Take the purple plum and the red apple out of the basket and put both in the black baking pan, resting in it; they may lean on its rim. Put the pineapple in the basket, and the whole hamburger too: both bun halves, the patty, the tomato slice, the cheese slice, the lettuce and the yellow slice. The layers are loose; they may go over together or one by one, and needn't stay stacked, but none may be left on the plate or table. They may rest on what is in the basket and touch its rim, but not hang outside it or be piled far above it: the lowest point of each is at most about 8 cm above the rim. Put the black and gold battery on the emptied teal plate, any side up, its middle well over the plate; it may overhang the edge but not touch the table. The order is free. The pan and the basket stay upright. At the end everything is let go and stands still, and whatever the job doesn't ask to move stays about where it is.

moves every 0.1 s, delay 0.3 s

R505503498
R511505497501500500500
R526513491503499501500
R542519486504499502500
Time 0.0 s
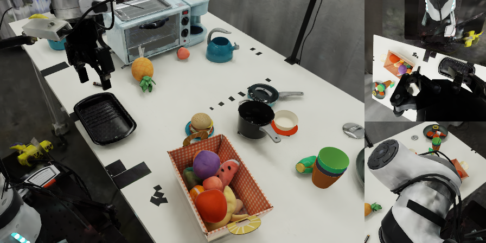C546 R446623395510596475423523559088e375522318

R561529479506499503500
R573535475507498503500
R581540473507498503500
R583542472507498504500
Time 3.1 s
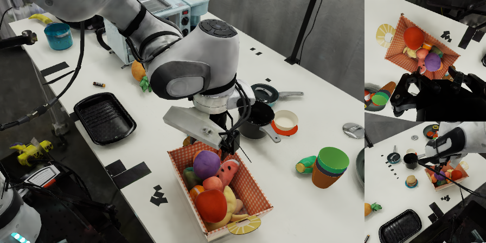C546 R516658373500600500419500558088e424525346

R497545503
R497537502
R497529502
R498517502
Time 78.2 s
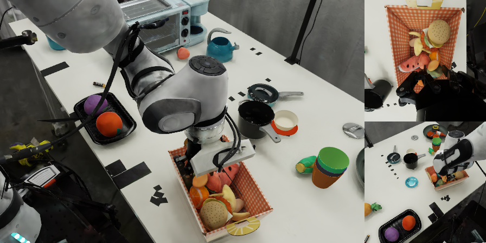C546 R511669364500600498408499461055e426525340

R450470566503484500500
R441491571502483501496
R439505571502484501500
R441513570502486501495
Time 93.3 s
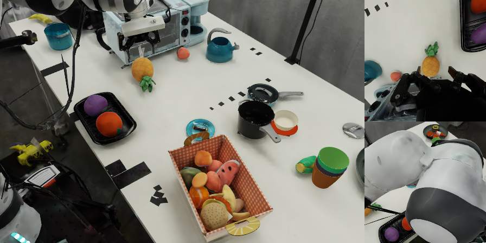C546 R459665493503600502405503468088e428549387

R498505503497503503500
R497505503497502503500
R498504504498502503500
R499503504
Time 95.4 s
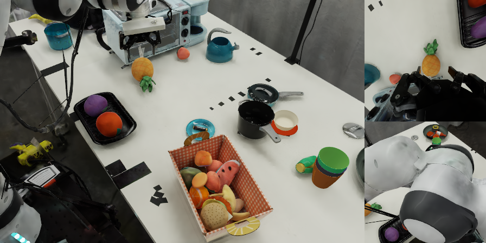C546 R459667494499600499404499471088e430553390

R501543504503501498500
R502538505503501498500
R503530505502500497500
R503525505502500497500
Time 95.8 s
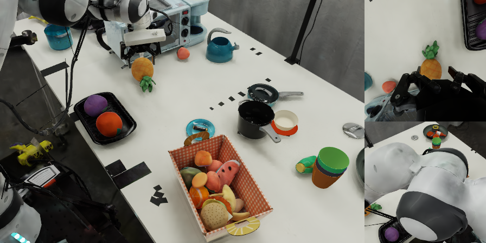C546 R459679492498600498404497472088e431557392

R504517506502500497500
R504511507502500497500
R504507507502500497500
R504506507502500497500
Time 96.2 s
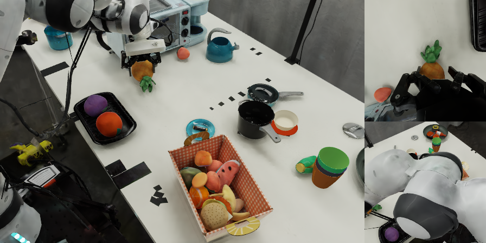C546 R458686492497600498404497473088e431561394

R504506507502500497500
R505506507502500497500
R504505506
R503504505
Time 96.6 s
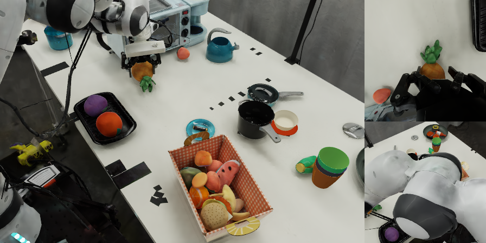C546 R459687492498600498404498473088e431561394

R502502503
R501501502
hold
hold
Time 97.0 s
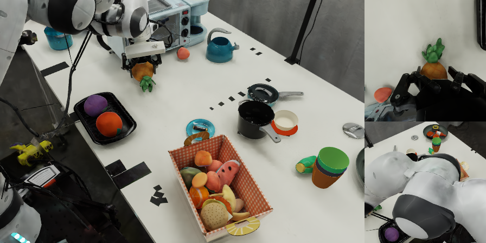C546 R459688493500600499404500473088e432562395

hold
R500499499500500501460
R500499499500500501460
R500499499500500501460
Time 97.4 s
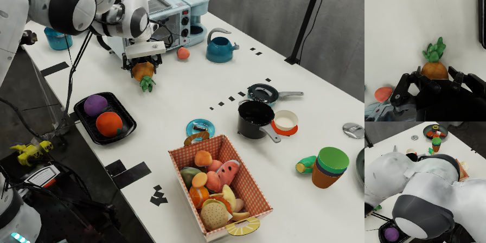C546 R460688494500600500404500473088e432563395

R499500498500500501460
R499501497500500501460
R499501497500500501460
R499501497500500501460
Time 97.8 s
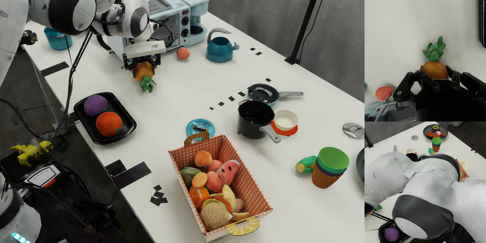C546 R460688494500600500404500473073e432563395

R499501497
R499501497
R499500498
R499500498
R499500498
R498500498
R498500498
R498500499
R498500499
R498500499
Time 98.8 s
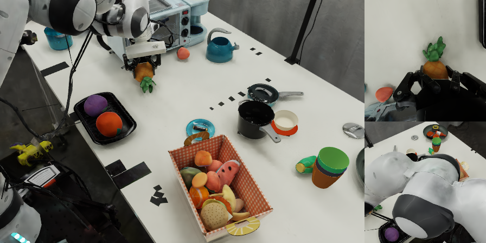C546 R460688494500600500404500473073e432562395

R498500499
R498500499
R498499499
R498499499
R498499499
R498499499
R498499499
R499494498
R500488497
R502472494
R504457491
R508450489
R509448487
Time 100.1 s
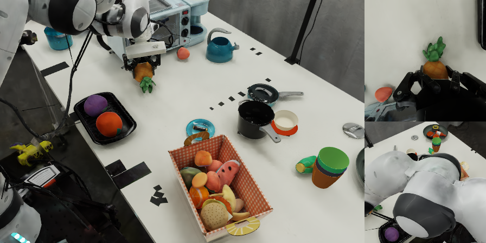C546 R459687493499600500404499473073e432560393

R515454475499498499490
R519462463499496499490
R528467445499494499490
R535469431499493499490
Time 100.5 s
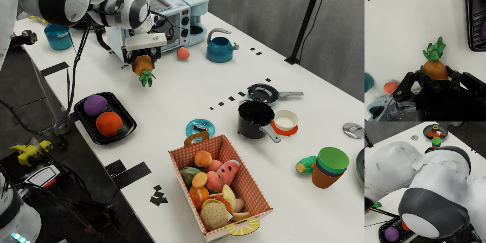C546 R461675490499600501404499472073e432553388

R539468423500492499490
R540467420501492498490
R539466419502492498490
R538466420502491497490
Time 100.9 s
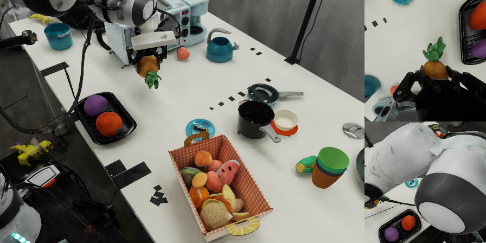C546 R470669472498600498406497466073e432543378

R537465422502491497490
R538465423502491497490
R538465425503491497490
R540466425503491497490
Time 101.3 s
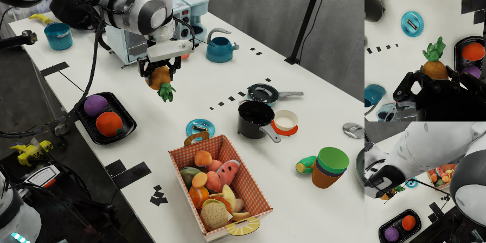C546 R483663447497600498409496458073e429533364

R541466425502491497490
R543466425502491496490
R543466426502491497490
R542465426501491497490
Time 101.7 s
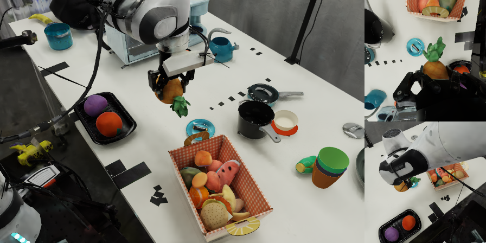C546 R493656422497600499414497450073e424526353

R542465425501491498490
R542465425500491498490
R541472427500490499490
R540479430500490499490
